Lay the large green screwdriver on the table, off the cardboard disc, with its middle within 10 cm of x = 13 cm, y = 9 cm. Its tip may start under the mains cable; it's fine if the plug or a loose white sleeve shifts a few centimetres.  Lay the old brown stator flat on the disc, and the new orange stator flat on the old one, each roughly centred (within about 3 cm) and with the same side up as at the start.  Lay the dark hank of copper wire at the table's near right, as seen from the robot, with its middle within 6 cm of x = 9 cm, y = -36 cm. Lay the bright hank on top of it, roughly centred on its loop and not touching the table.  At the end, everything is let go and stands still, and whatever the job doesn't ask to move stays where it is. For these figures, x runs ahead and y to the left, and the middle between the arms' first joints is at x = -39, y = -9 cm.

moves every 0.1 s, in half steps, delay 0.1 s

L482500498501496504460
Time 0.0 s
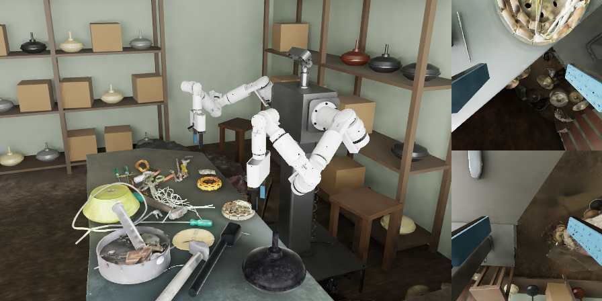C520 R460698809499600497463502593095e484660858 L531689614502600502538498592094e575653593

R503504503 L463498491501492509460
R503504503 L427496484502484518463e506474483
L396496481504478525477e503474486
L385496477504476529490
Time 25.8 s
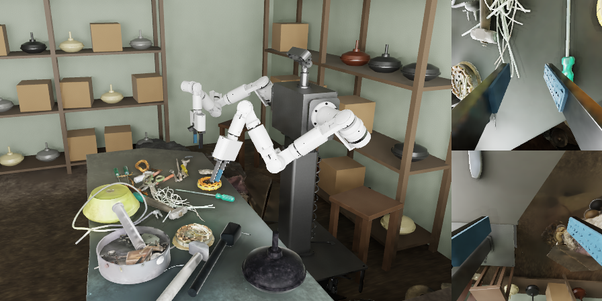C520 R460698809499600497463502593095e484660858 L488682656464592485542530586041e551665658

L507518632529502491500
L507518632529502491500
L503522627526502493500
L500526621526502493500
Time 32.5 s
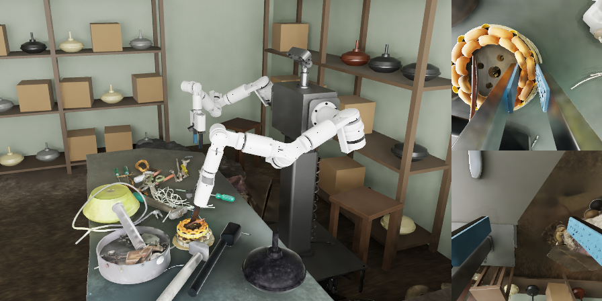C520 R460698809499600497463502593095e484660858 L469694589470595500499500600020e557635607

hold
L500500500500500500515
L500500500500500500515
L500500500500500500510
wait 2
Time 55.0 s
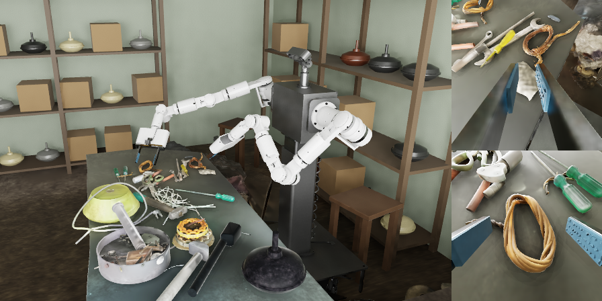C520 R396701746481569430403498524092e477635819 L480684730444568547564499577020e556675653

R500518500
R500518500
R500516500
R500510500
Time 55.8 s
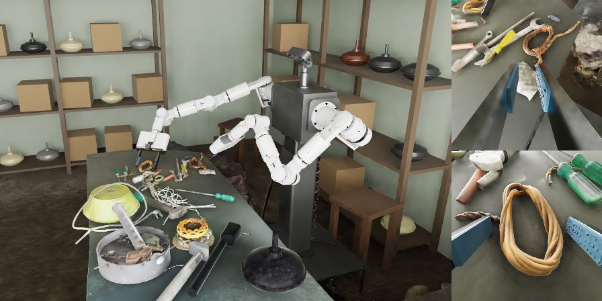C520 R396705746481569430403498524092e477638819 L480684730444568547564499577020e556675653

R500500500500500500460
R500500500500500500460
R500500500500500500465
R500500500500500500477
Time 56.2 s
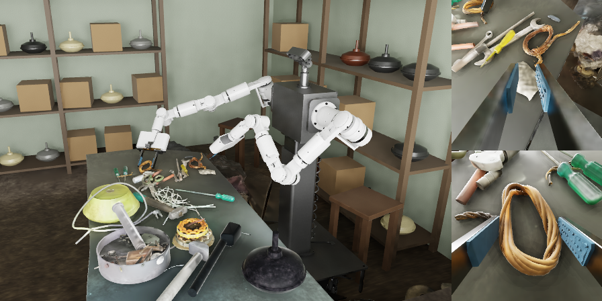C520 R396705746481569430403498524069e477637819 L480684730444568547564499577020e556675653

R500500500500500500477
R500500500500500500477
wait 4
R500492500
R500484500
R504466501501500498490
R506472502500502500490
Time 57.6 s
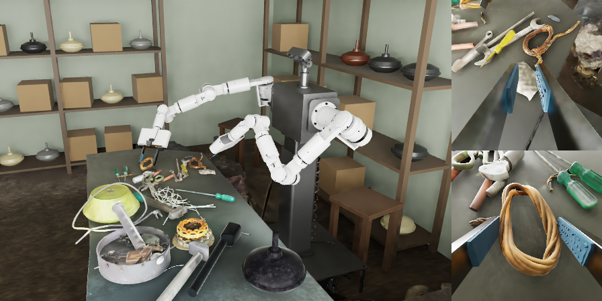C520 R404701743485570430403502523069e479625815 L480684730444568547564499577020e556675653

R510420542501524509490e547818581
R533404555503538516490e559892641
R555376541499550525490e562934704
R500500500500500500490
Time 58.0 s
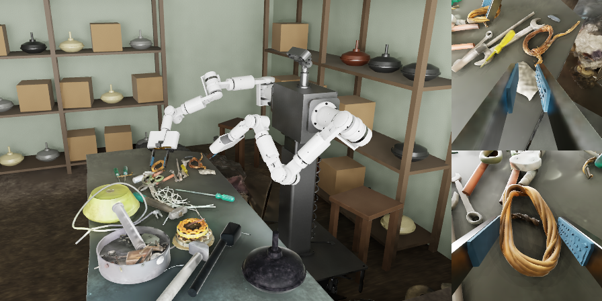C520 R413701745483571432406508532068e487620799 L480684730444568547564499577020e556675653

R500500500500500500490
R511500504
R508496495
hold
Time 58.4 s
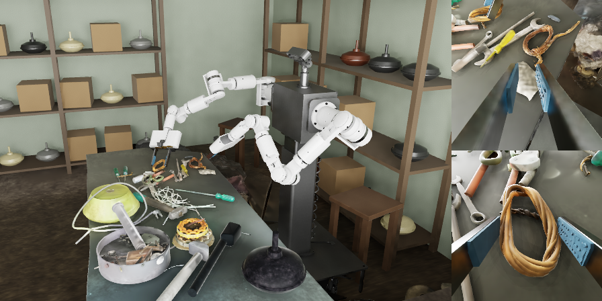C520 R414702744484571432406509532068e489618795 L480684730444568547564499577020e556675653

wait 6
R500494500
R500486500
R499472502
R499462504
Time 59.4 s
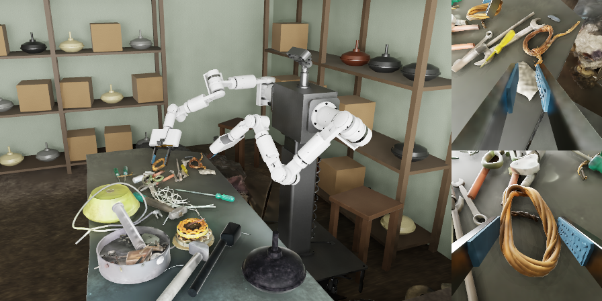C520 R414699745484571432405508531068e490616794 L480684730444568547564499577020e556675653

R504456506500502500490
R512452507502504501490
R532456512504510501490
R548462515504514501490e557416461
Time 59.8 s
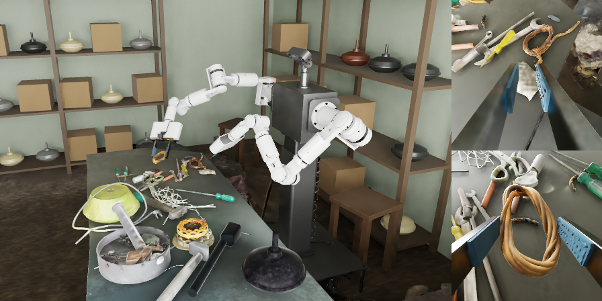C520 R417690748480572434407507536068e496606790 L480684730444568547564499577020e556675653

R562474516506522500490e571412458
R570486517508528501490
R575494517509528503490
R575498521509530503490e583412488
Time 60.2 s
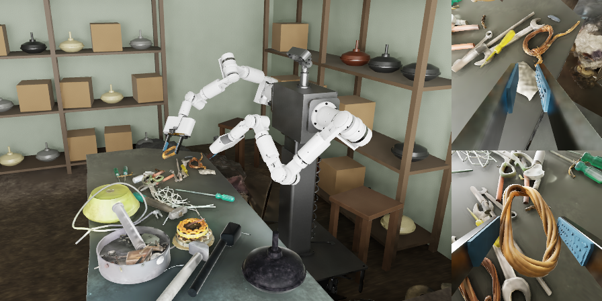C520 R432686752468576443415504553068e512589782 L480684730444568547564499577020e556675653

R576500519508530501490
R575500517508530501490
R566510518508524503490e549438518
R560516518506520502490e532458516
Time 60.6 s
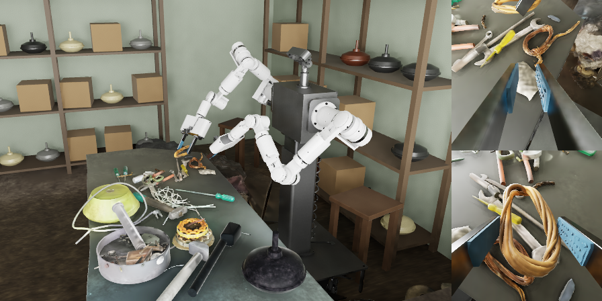C520 R448688756456578456428498569068e526575781 L480684730444568547564499577020e556675653

R553522517504518499490
R550526514503516499490
R535520509502510501490
R522512504500508500490
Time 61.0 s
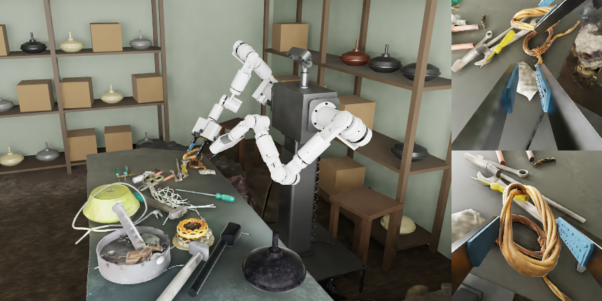C520 R458693759452579463436496577068e531570782 L480684730444568547564499577020e556675653

R509506503
hold
hold
hold
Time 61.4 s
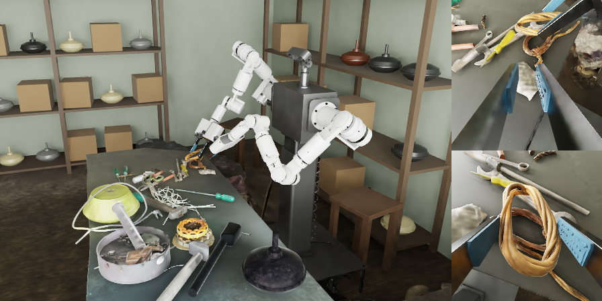C520 R459693759451579464437496578068e531570782 L480684730444568547564499577020e556675653

R504506501
R508514503
R508512503
R506512502
R506516502501498498490
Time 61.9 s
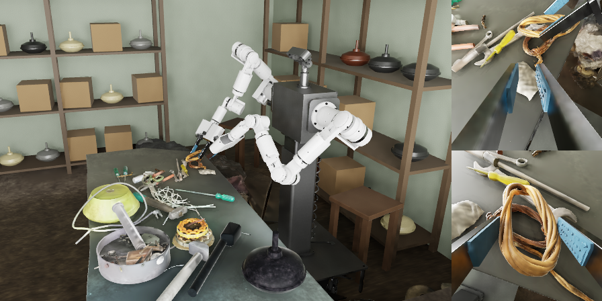C520 R460696760450579465438496578068e530571782 L480684730444568547564499577020e556675653

R504516501
R499516502
R500508500
hold
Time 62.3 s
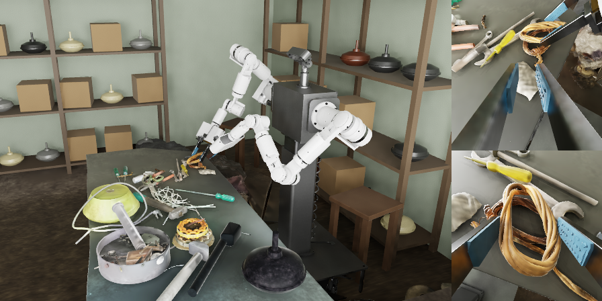C520 R461699760451580464437496577068e528573781 L480684730444568547564499577020e556675653

hold
hold
R500504500
R500504500
R500500500
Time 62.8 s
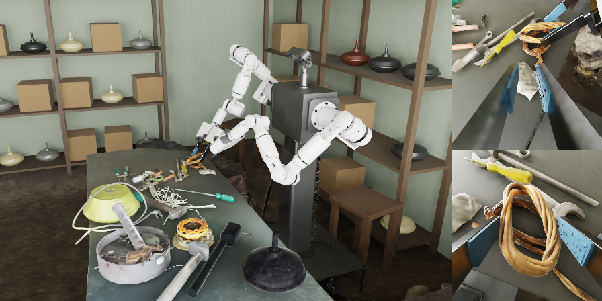C520 R460699760451579464437496577068e528573781 L480684730444568547564499577020e556675653

hold
hold
hold
R500500500500500500514
R500500500500500500513
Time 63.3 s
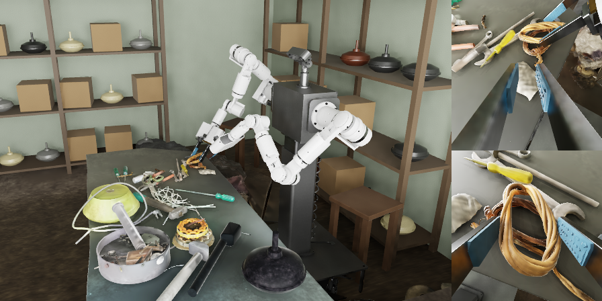C520 R460699760451580464437496577072e528573781 L480684730444568547564499577020e556675653

R500496500500500500507
R500492500
R496476501
R492458499
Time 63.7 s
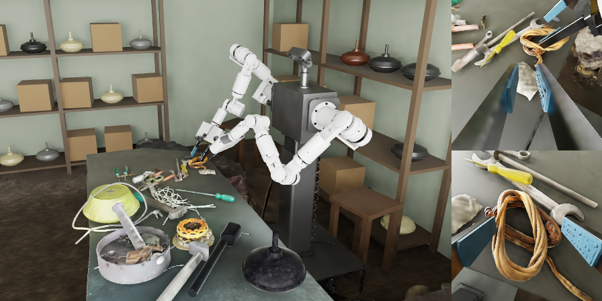C520 R460697760451580464437496577080e528570784 L480684730444568547564499577020e556675653

R475438504
R460426511
R461438509
R469454508
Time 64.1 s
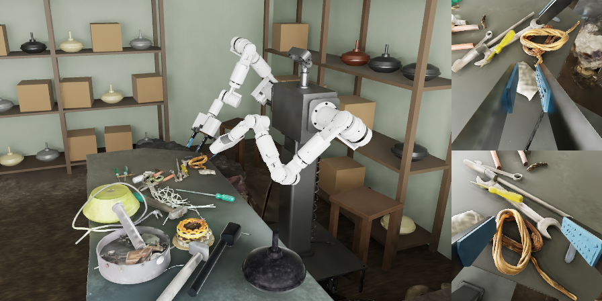C520 R454684762451580464437496577080e527561794 L480684730444568547564499577020e556675653

R485478505
R496494501
hold
hold
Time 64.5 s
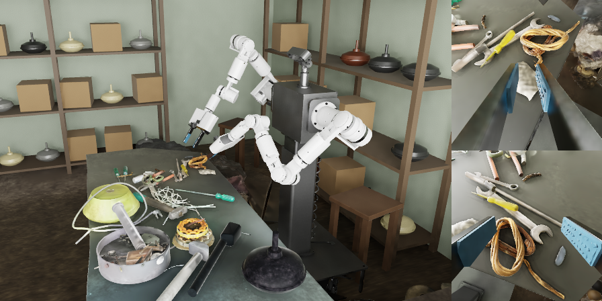C520 R452680763451580464437496577080e526558799 L480684730444568547564499577020e556675653

hold
hold
hold
hold
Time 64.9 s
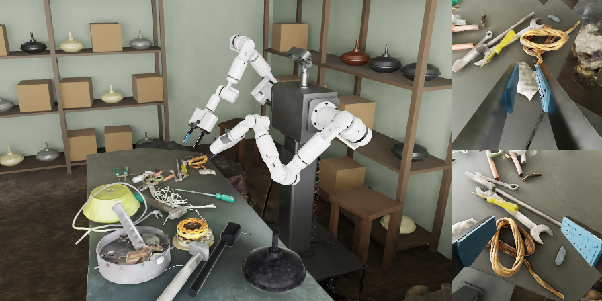C520 R452680763451580464437496577080e526558799 L480684730444568547564499577020e556675653

hold
hold
hold
hold
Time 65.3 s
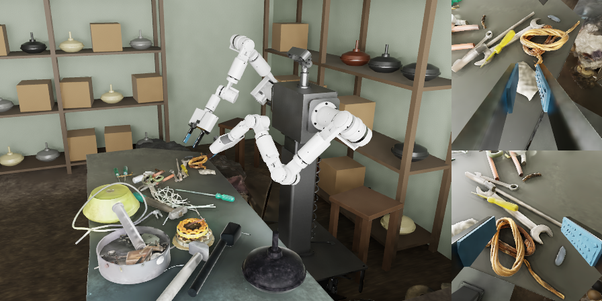C520 R452680763451580464437496577080e526558800 L480684730444568547564499577020e556675653

hold
hold
hold
hold
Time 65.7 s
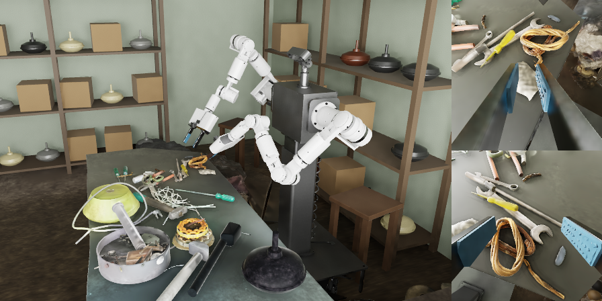C520 R452680763451580464437496577080e526558800 L480684730444568547564499577020e556675653

done
